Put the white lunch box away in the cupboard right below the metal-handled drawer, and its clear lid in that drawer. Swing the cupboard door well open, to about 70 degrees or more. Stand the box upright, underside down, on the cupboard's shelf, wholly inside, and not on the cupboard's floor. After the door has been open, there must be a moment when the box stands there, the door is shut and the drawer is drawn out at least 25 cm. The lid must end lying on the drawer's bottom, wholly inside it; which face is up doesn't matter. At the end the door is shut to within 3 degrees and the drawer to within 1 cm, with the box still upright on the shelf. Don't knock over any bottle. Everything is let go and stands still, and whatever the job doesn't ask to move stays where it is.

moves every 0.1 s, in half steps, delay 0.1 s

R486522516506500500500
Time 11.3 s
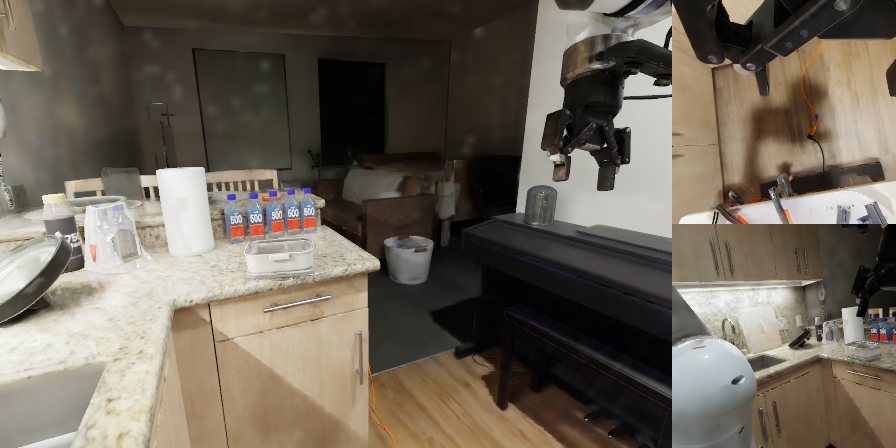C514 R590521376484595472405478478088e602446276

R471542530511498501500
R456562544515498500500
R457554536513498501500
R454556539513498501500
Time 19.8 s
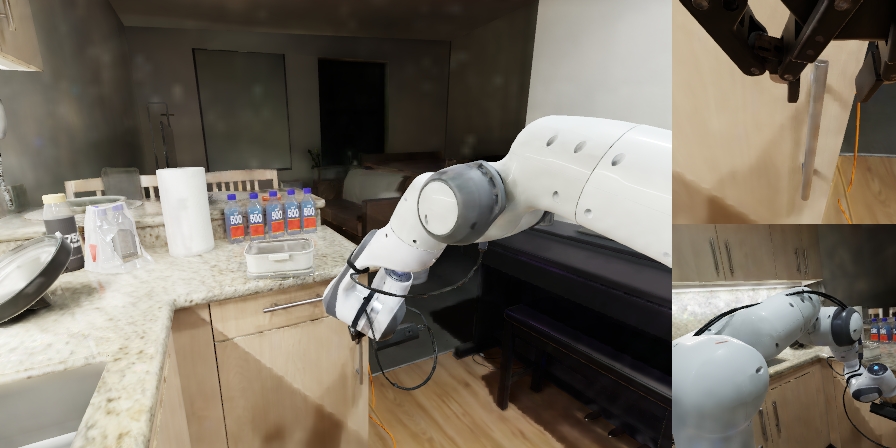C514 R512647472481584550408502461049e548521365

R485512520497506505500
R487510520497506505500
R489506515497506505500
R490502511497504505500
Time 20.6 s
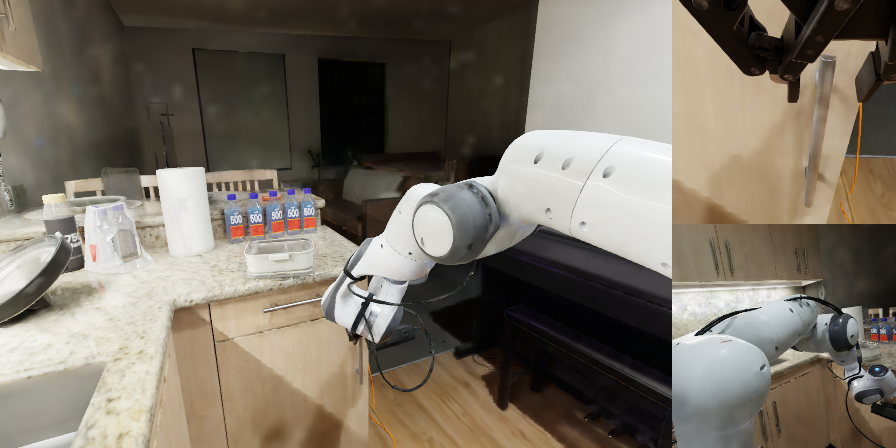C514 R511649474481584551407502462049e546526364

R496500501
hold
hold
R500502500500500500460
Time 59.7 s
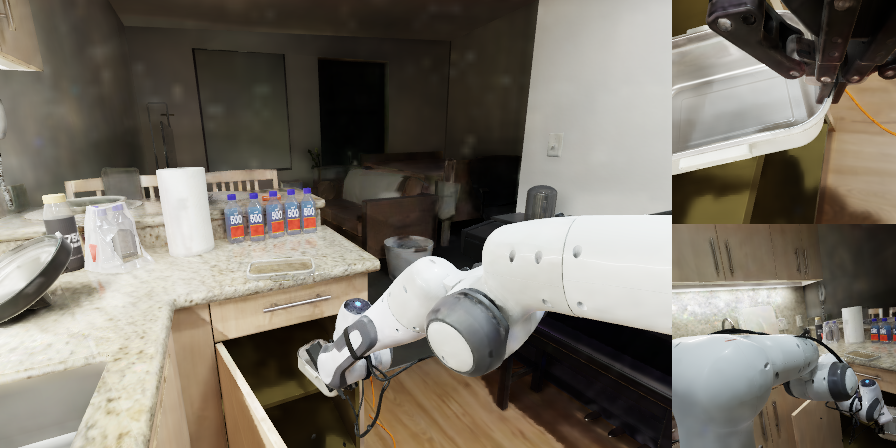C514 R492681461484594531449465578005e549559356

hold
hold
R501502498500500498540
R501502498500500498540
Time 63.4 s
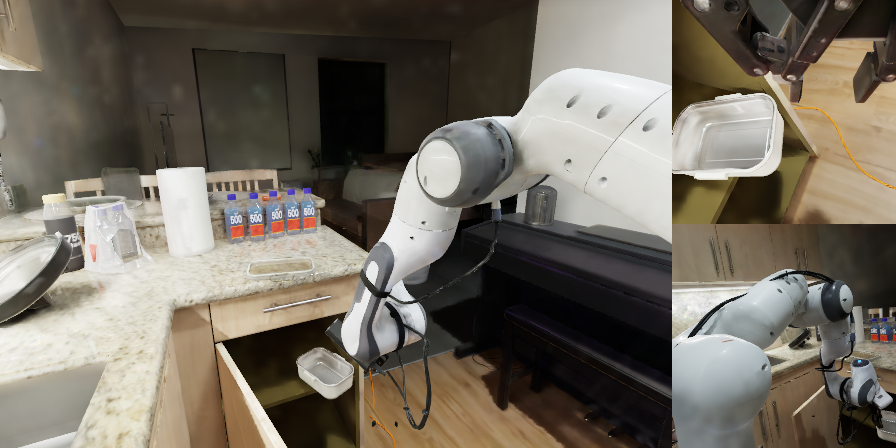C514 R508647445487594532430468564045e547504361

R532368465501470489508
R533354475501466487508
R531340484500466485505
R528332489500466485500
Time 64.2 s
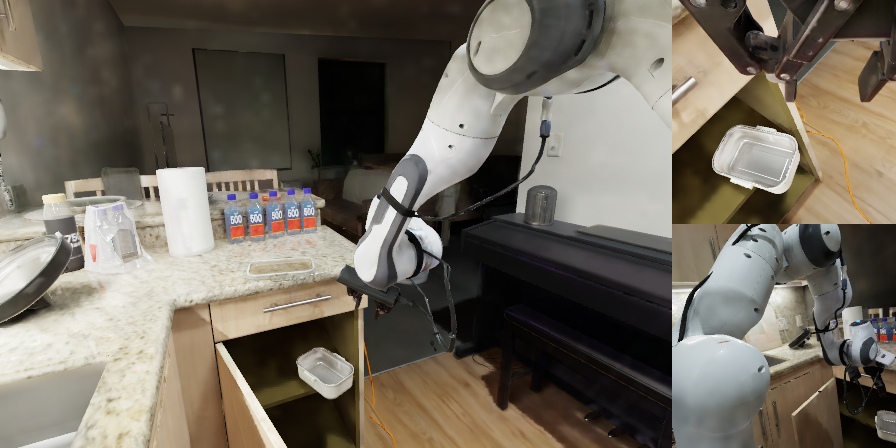C514 R513607445487594533412474540053e558472349

R506344500503462487500
R491348504503460487500
R465362517505460486500
R444376531507458486500
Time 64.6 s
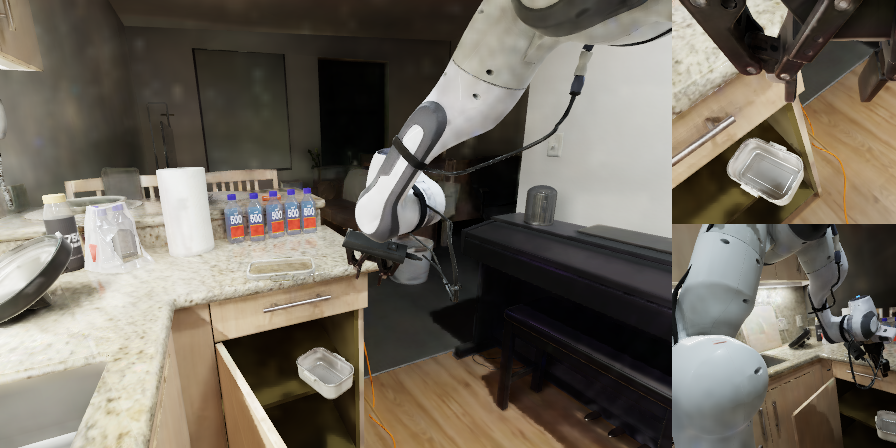C514 R513585447488594533405479525053e564462341

R424408540507462488500
R415438546508466490500
R413460549508470492500
R408480552506474492500
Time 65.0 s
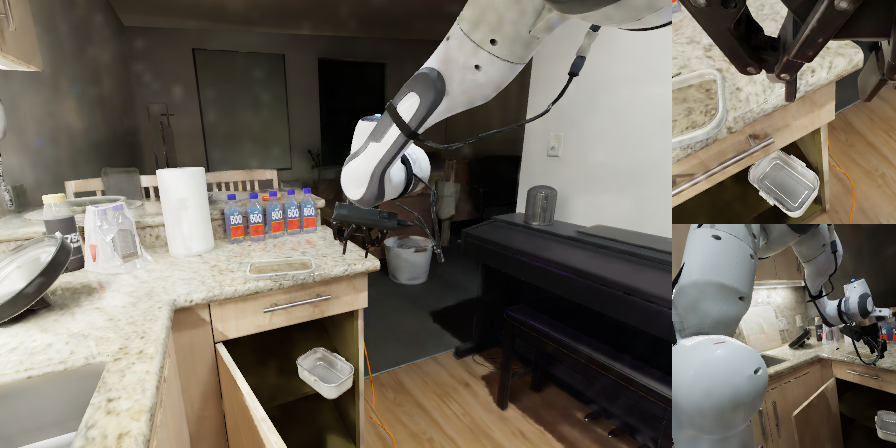C514 R504570451488593535402484509053e565460338

R403492556506476492500
R405496555506476492500
R422500549505480495500
R431500544505482495500
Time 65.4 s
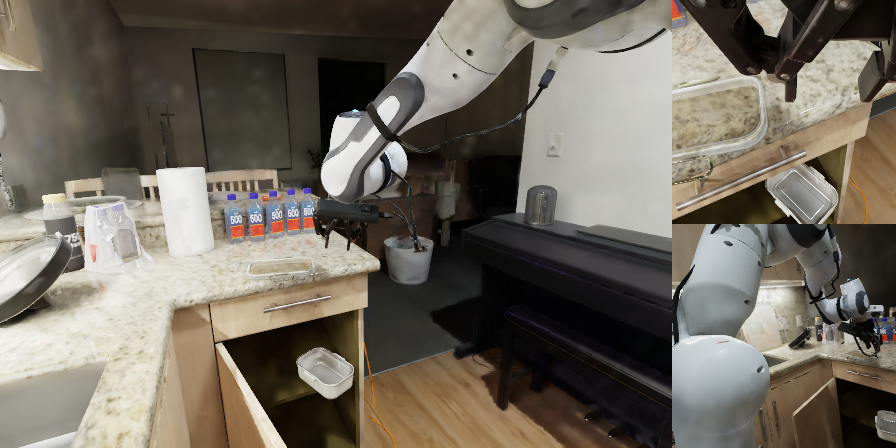C514 R493567456487592537401486500053e561464342

R442498540505484495500
R447496536503486495500
R450496529503486497500
R455496526503488497500
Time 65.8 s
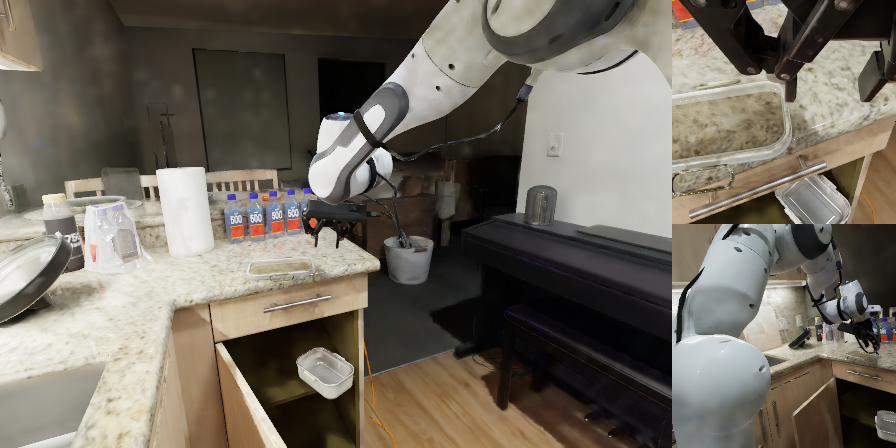C514 R486568461487592538401488495053e557469345

R460496522503488497500
R464496520501488498500
R466496519501488498500
R466496519501488498500e478526510
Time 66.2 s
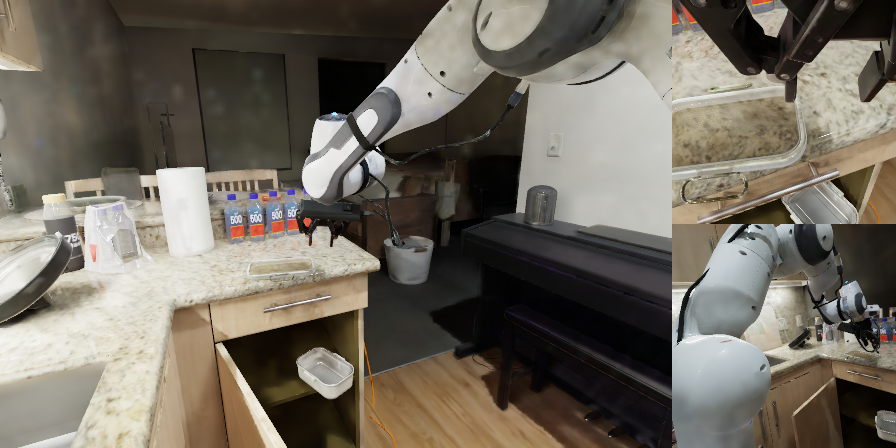C514 R483567463486591539401488493053e556471347

R467496517501490498500e477524508
R472498513501492498500
R478498510500492498500
R481498507500492498500
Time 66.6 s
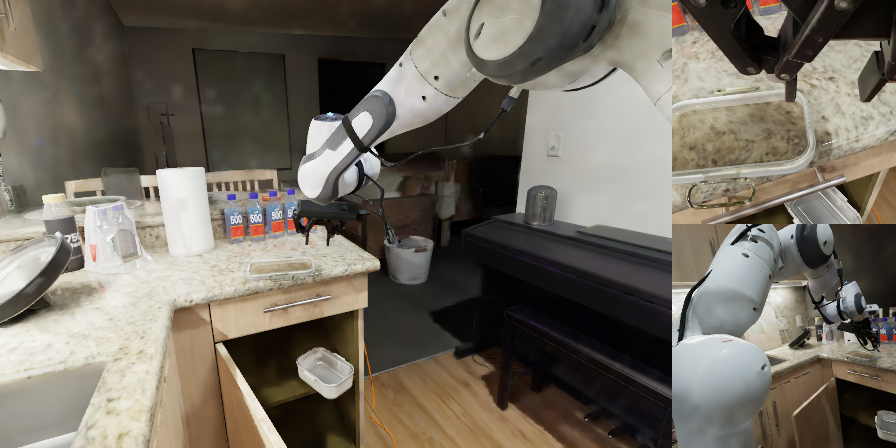C514 R480567464486591539401489491053e554473347

R485498508500494498500
R485498506500494498500
R487498505
R488500503
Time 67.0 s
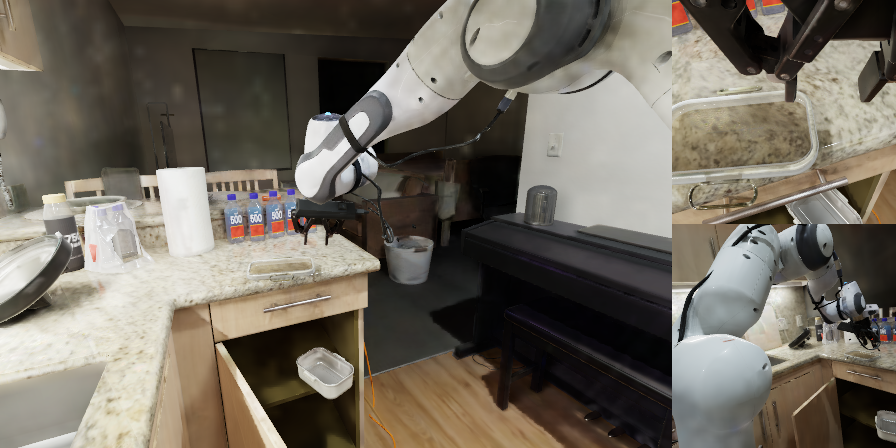C514 R479567465487591539401490489053e553474347

R495500503
hold
hold
hold
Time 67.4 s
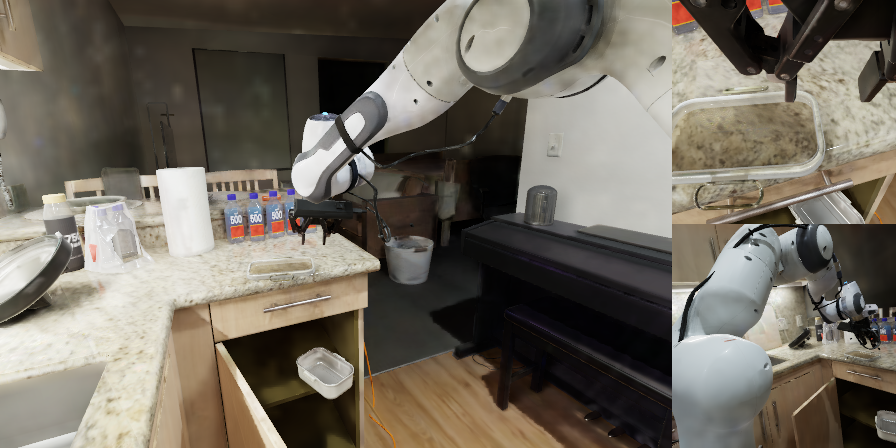C514 R478567465486591539401490488053e552475348

hold
hold
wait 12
R499522511500498502479
R497542519500496502479
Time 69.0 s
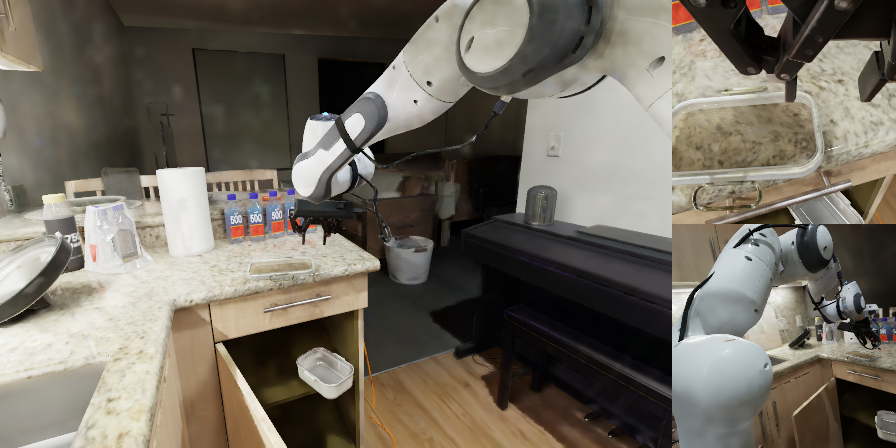C514 R478567465486591539401490488051e552475348

R496548524500496502483
R491554529500496502492
R486548533503494503500
R482542534503494503500
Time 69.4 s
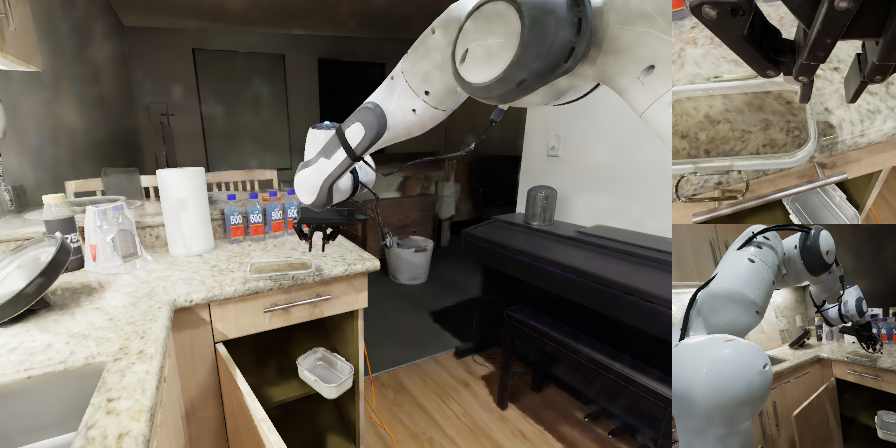C514 R480573466488592537401492488032e552477350

R481534530503494505500
R482530527503496505500
R483526523503496505500
R483524521503496505500
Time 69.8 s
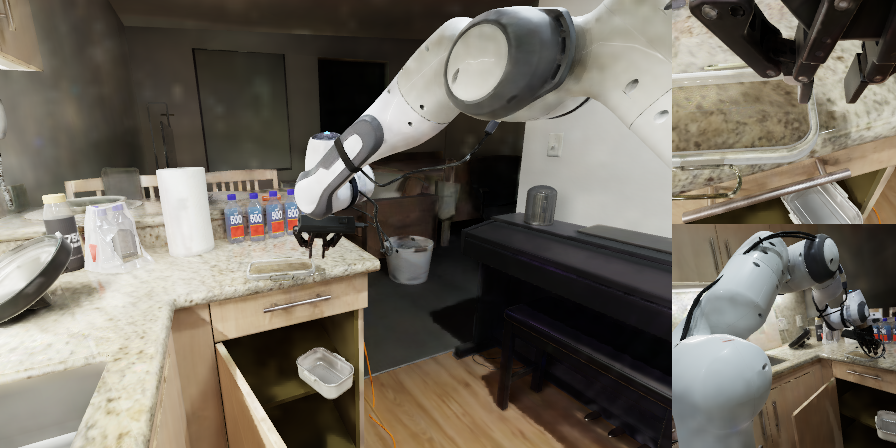C514 R479578468487592537401492487032e551481352

R484524519503496505500
R484524517505496505500
R486520516505496505500
R486516516505496505500
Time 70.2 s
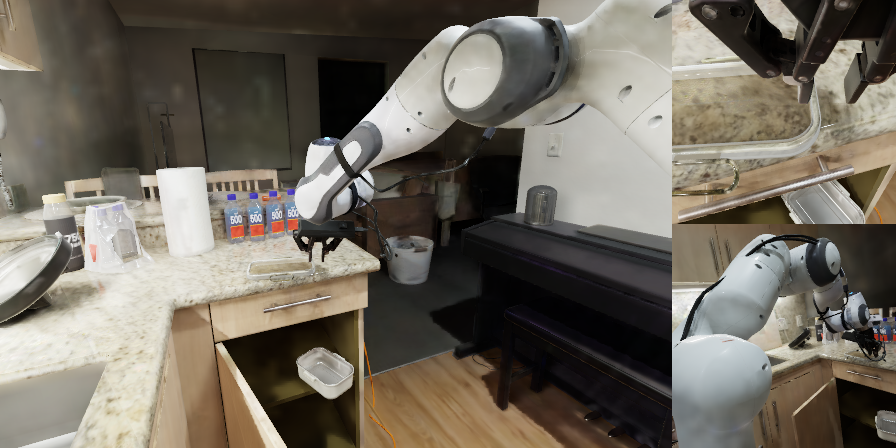C514 R479580468487592537401491487032e550482353

R487510516503496503500
R487506516
R487504516
R489504513
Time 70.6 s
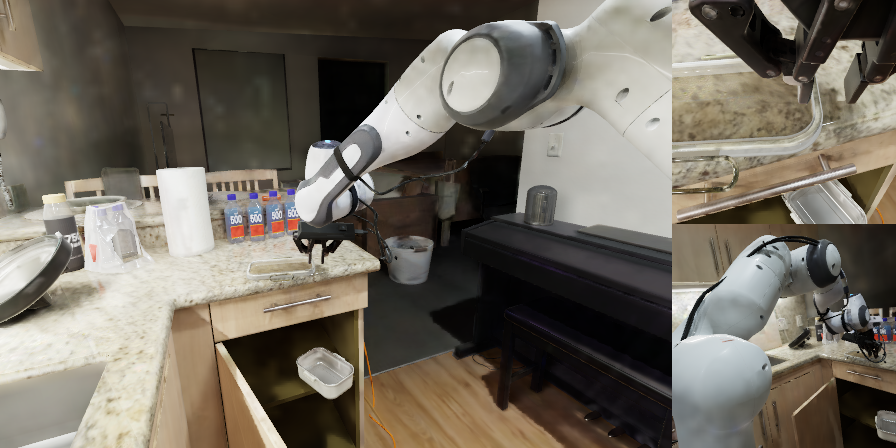C514 R479581469487592537401491486032e550483353

R491506513
R492506510
R495504505
R497500503
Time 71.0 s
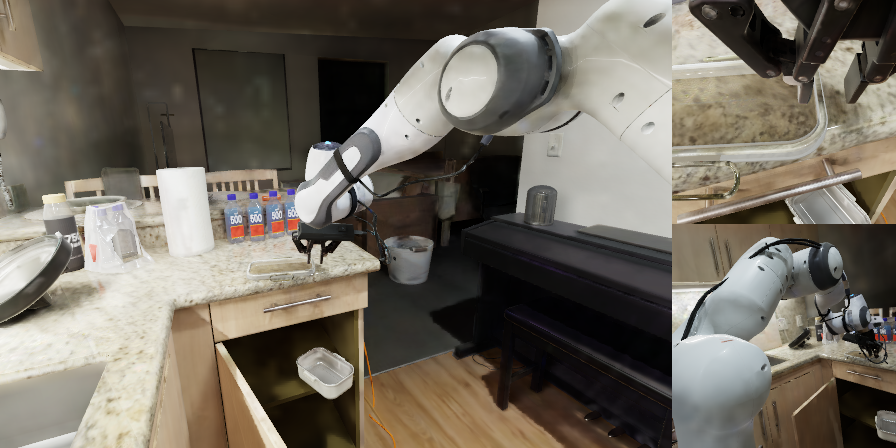C514 R478582470485591538402490485032e550485354

hold
hold
hold
hold
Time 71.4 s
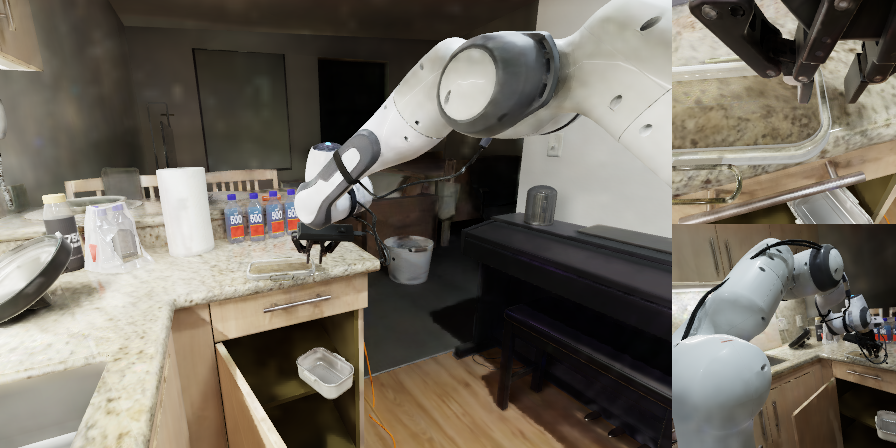C514 R477582471485591538402490485032e550485355

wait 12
R501506498
R501512498
R501516498
R501520498
R500522500
R499522502
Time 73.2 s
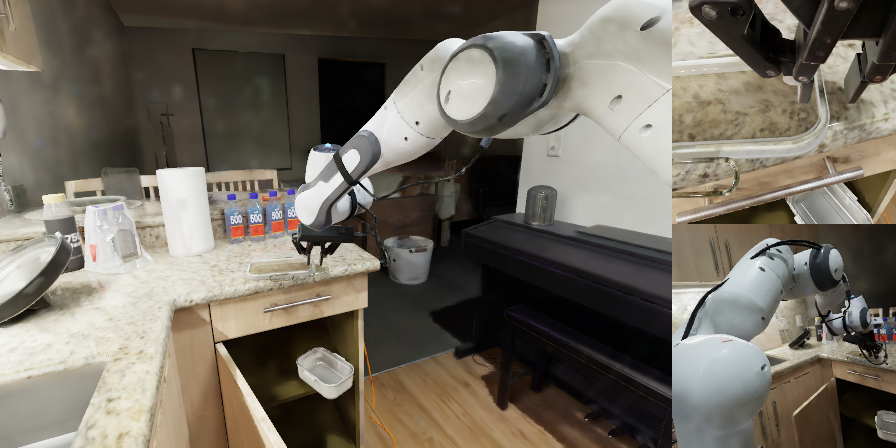C514 R478583470485592537402490485032e550485355

R497518505502502501468
R495514505502502501468
R495512505502502501472
R497514505502502501481
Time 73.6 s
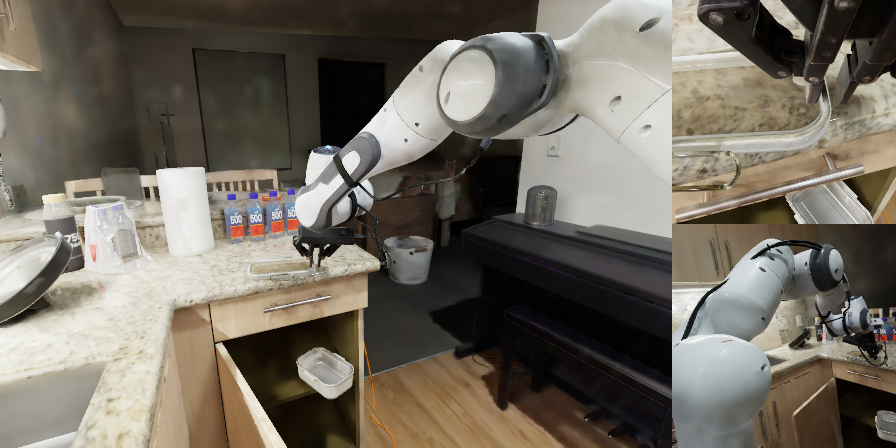C514 R478584470485592537402490485014e550485355

R499514504502502501491
R499516504
R499516504
R499516502
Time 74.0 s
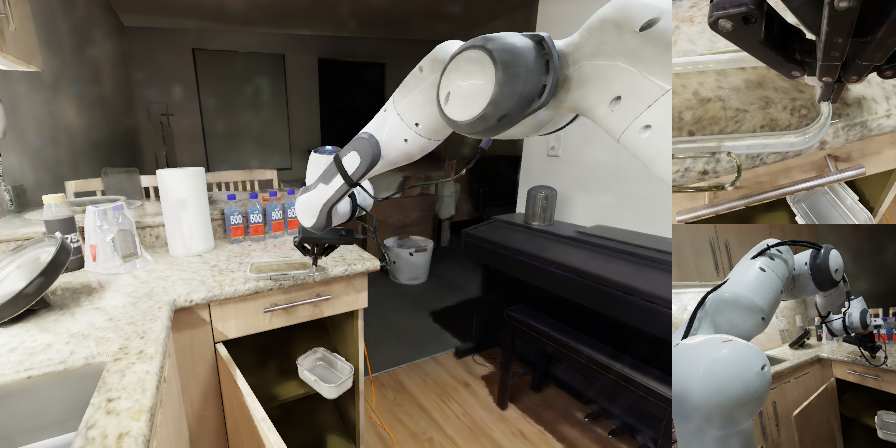C514 R477584470484591538402489485004e550486355

R500516502
R500500500500500500496
hold
hold
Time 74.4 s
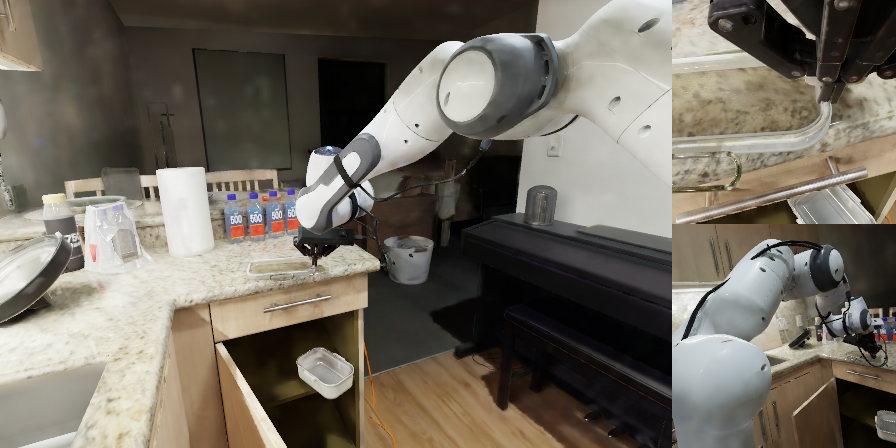C514 R477584470484591538402489485004e550485355

hold
R501484498
R503468495
R510444475
R519420454
R519422454
R514434459
R511452470
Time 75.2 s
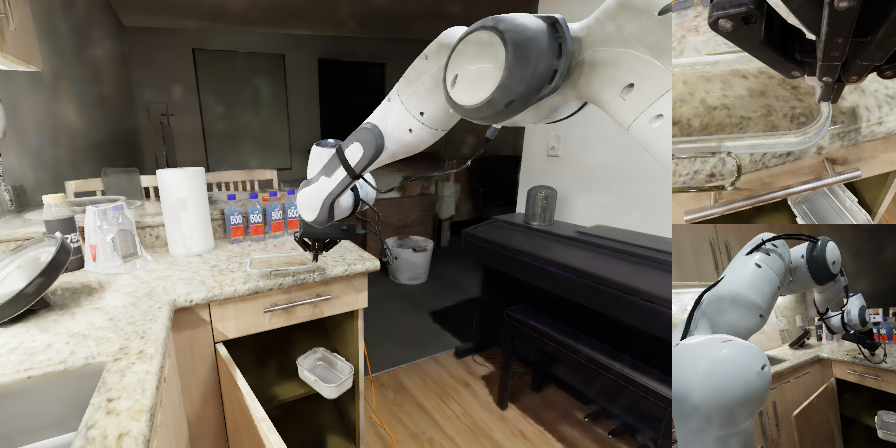C514 R478579468484591539402489484004e551481353

R509468477
R506476484
R505476486
R502474491
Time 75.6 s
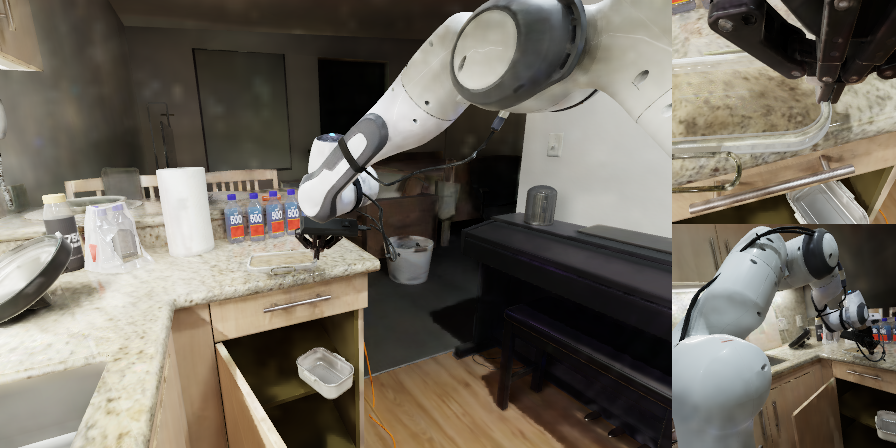C514 R479577466484591538402489484004e552478351

R500478494
R501488496
R501498498
R501504498
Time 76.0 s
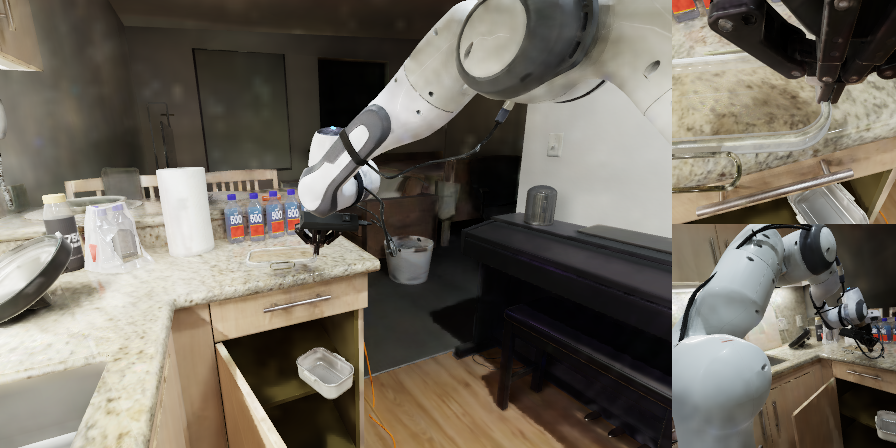C514 R479574465483591539402489484004e553476349

R500506500
R500504502
hold
R499500504
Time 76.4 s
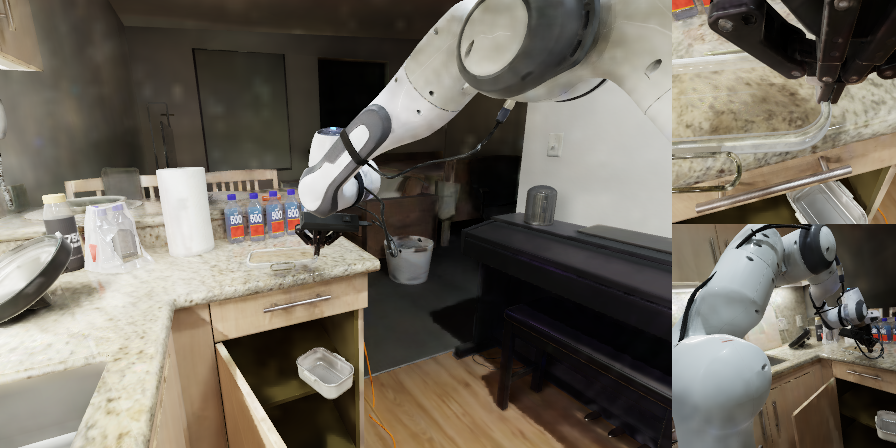C514 R480574464484591538402489485004e553475349

R499500504
R497500505
R497500505
R497500505
R497500505
R497500505
R497500505
R497502505
R499502502
R499504502
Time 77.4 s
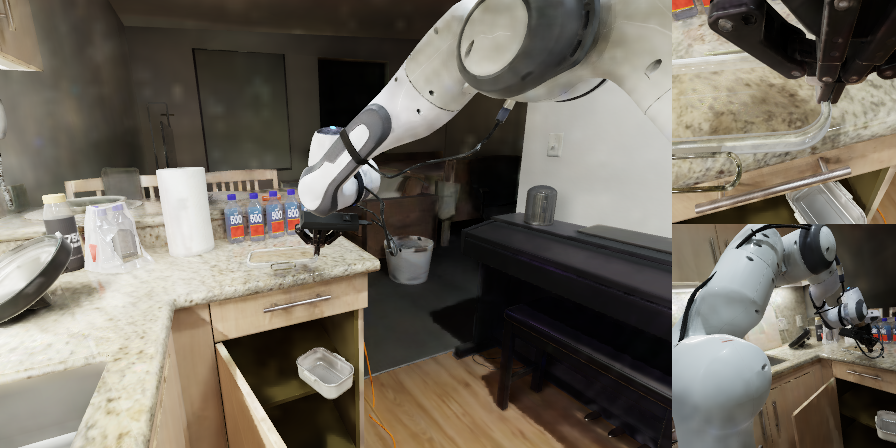C514 R480574464484591538402489485004e553475349

R499504502
R524500488500502500496
R551496473500506500496
R561494466500506500496
R583488452502508501496
R594480441502508501496
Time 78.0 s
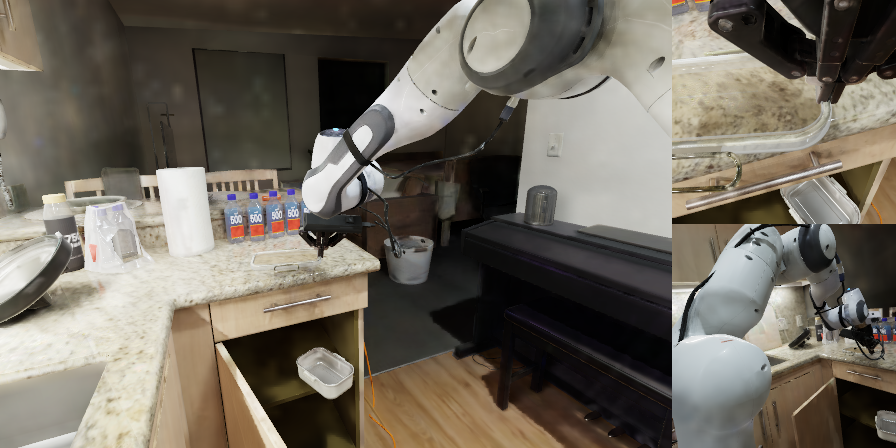C514 R483575463485591538401490487004e554474348

R599478434502508501496
R603476426502508501496
R606476421502508501496
R605476419500510502496
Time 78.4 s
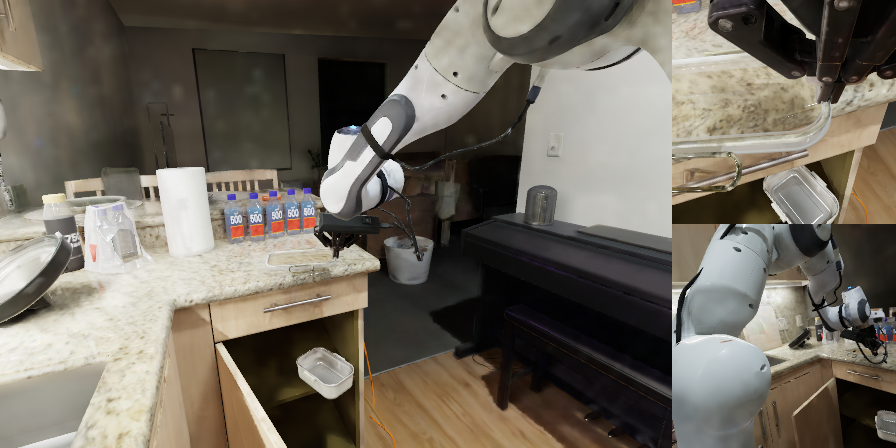C514 R494574458487591539401490491004e559467344

R607480419500510502496
R607482419501510504496
R605486419503510503496
R603498420503514503496
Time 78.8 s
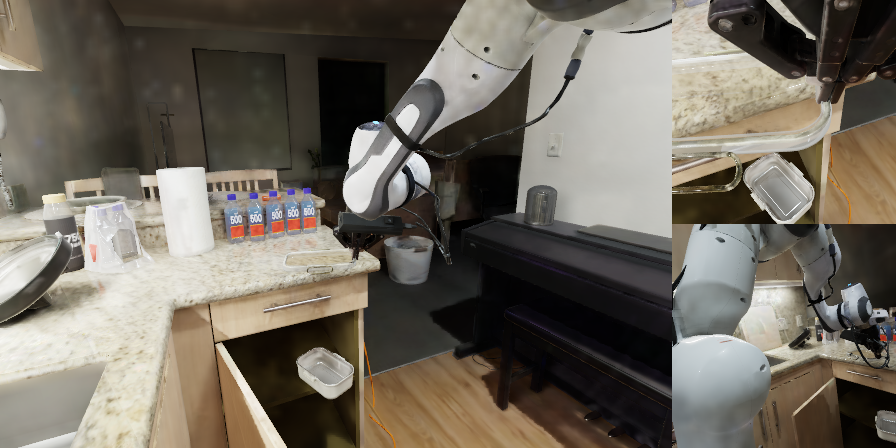C514 R507573451490591539401490496004e564460337

R601510420503516503496
R592518425501516504496
R579534430501520504496
R570548435501522504496
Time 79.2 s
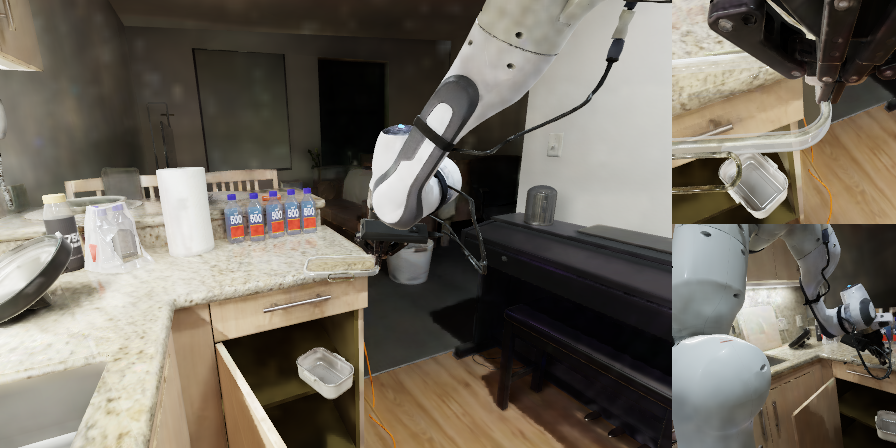C514 R521576444493591540400491504004e568455332

R559554442503522503496
R547566449503522505496
R537578460503524505496
R531586467501524506496
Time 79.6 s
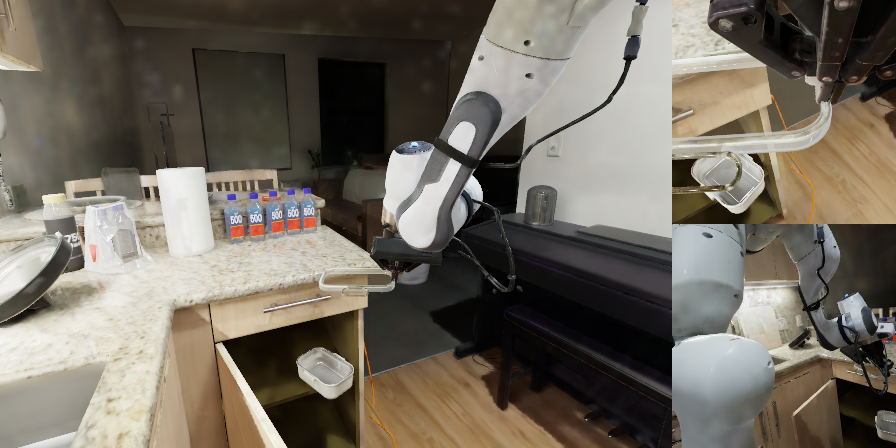C514 R530584438499591541402491516004e566455332

R524594473501524506496
R521596478501522504496
R520596481503522503496
R518596483503522503496
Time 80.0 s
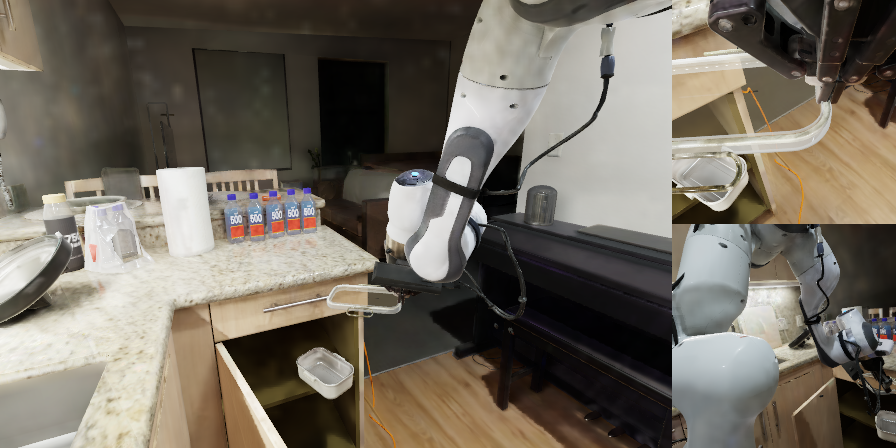C514 R533598434503591540404491528004e558461335

R517596487503522503496
R516594490503522503496
R515594494505522503496
R513594495505522503496
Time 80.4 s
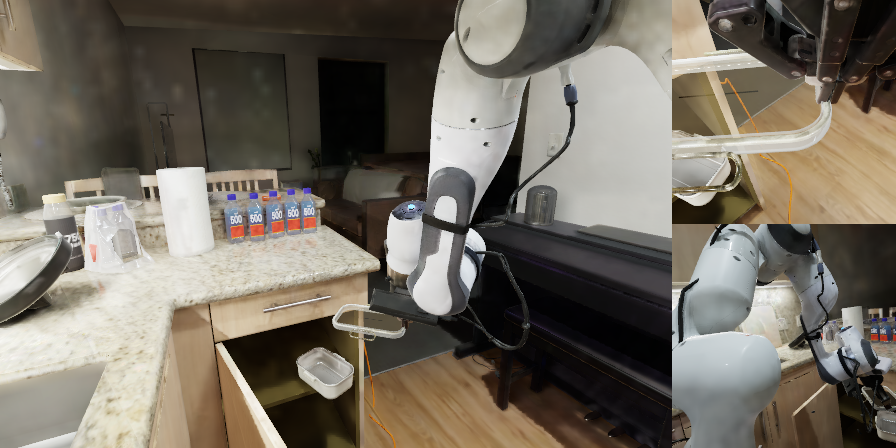C514 R535613431508592539408492538004e548469339

R511594495505522503496
R511594495507520502496
R511594495507520502496
R509594496507518502496
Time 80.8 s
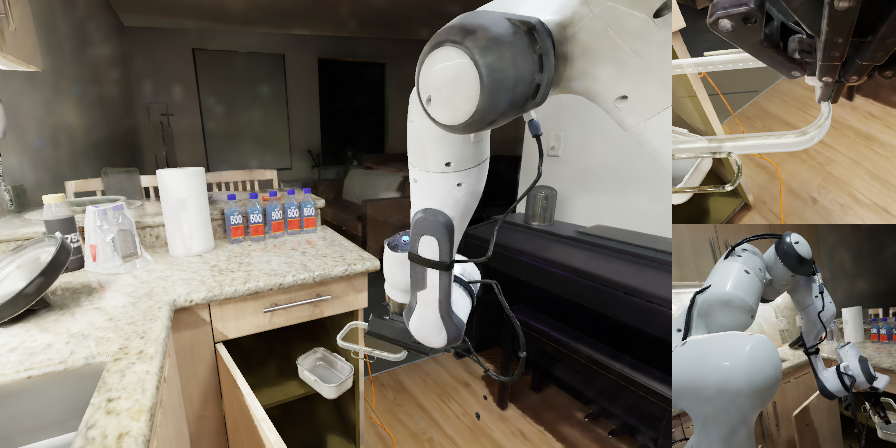C514 R536627428512592538412492547004e539480342

R509594494507518502496
R507594494505518503496
R504594493505516505496
R502594491505516505496
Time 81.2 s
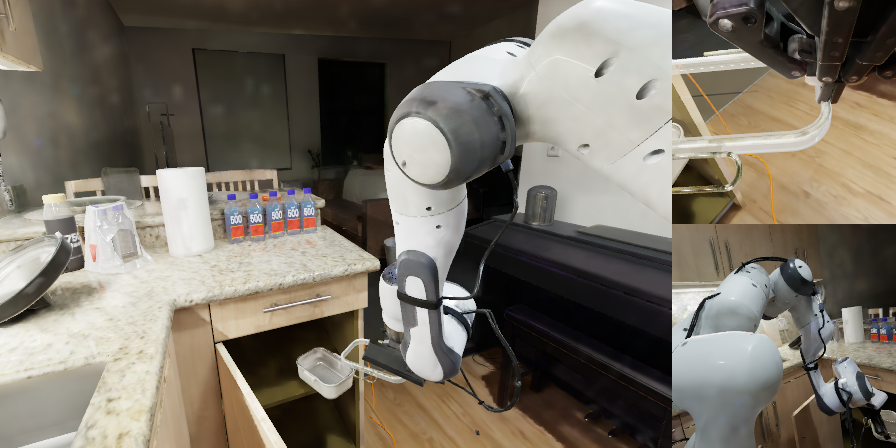C514 R537642426516591537417492555004e532493343

R502594491505516505496
R502592491505516503496
R500592494505516503496
R499594494505516503496
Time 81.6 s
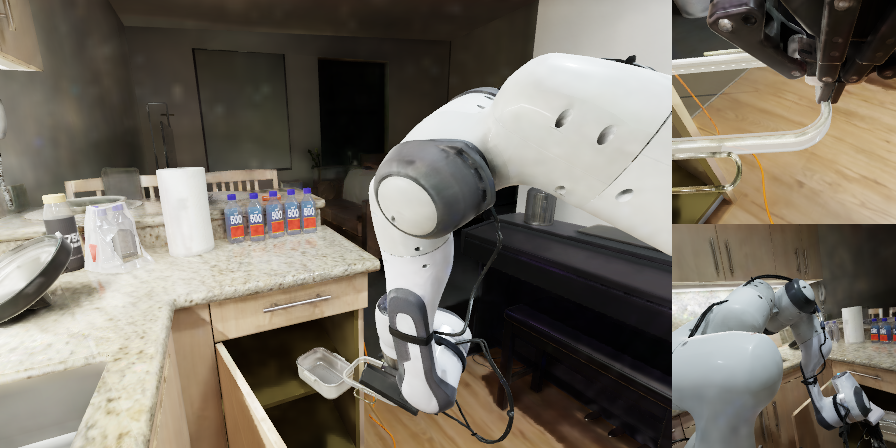C514 R537656423518591536421492561004e528506344

R501590496505516503496
R497586505505514503496
R495578512504512501496
R494566518504510501496
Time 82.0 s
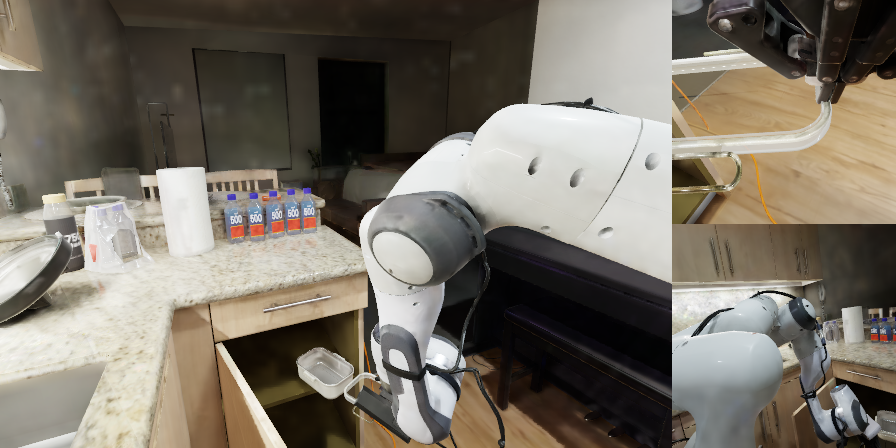C514 R536670421520591535425491565004e525518345

R498544517504506501496
R497532521504506501496
R498524523
R498520523
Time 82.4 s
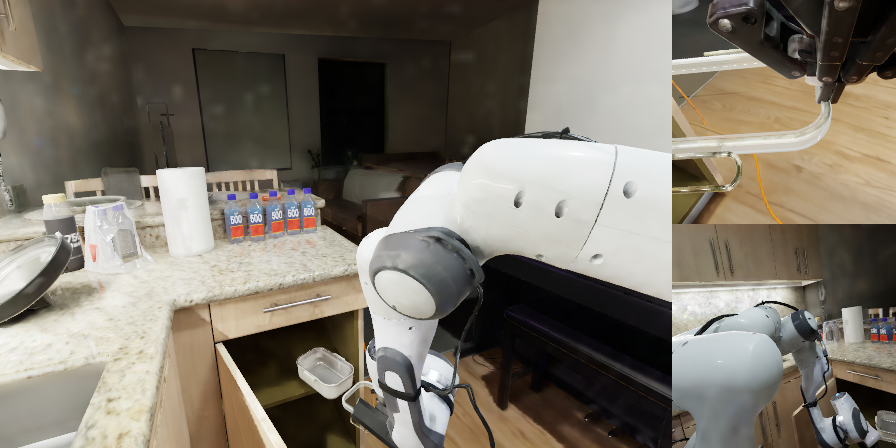C514 R534678422520591536426490567004e525527345

R500516523
R503514520
R505514519
R507512519
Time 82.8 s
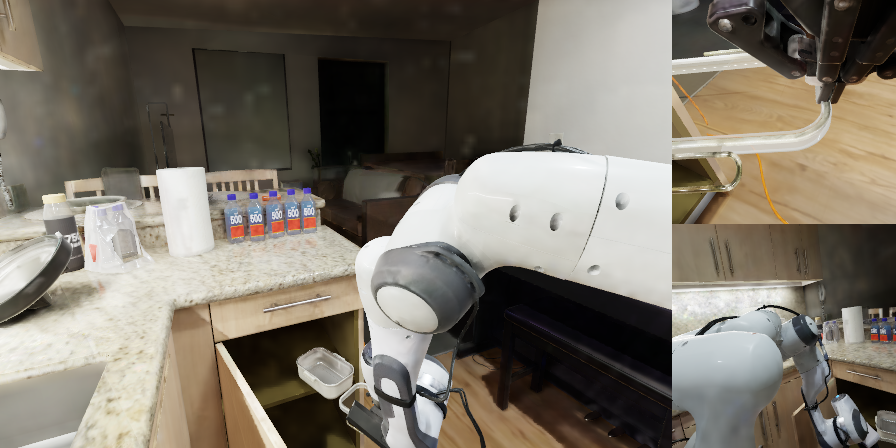C514 R532682424520591536426490567004e525531345

R507512519
R509510518
R510504514
R511500512
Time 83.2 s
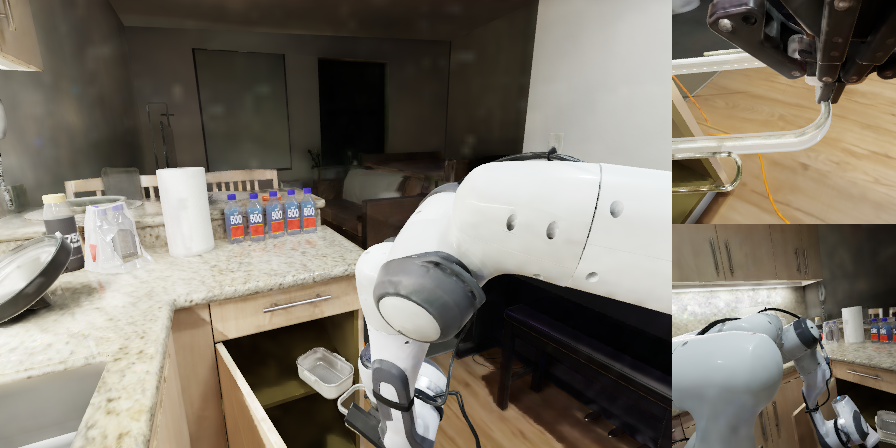C514 R531684425521591537426490567004e526533345

R513496509
R515496509
R515494509
R512494507
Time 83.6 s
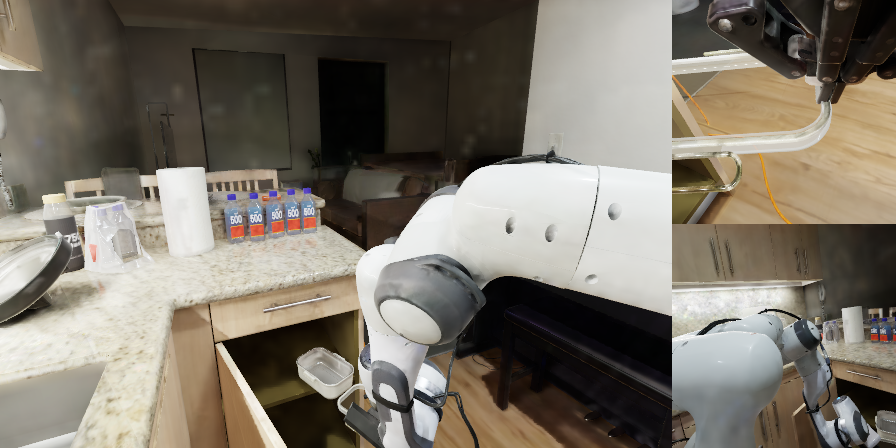C514 R531684426521591537427489567004e526534345

R509496504
R504496501
hold
R498496499
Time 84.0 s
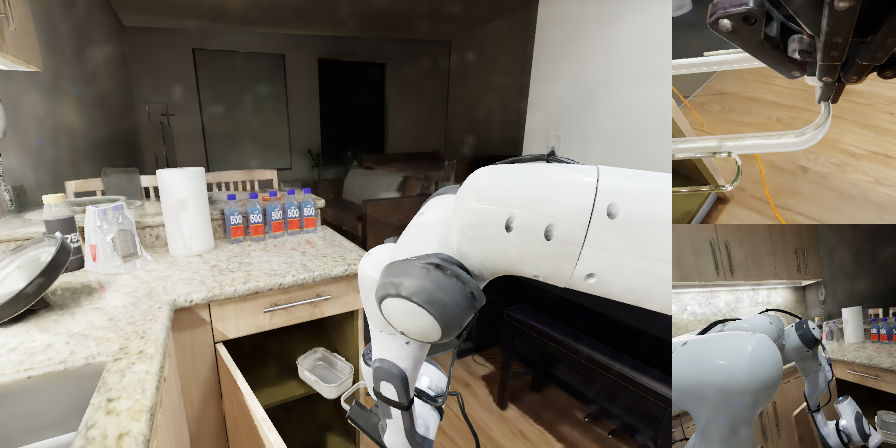C514 R532684427521591537428489569004e526534346

R497496497
R497498497
R497498497
R497498497
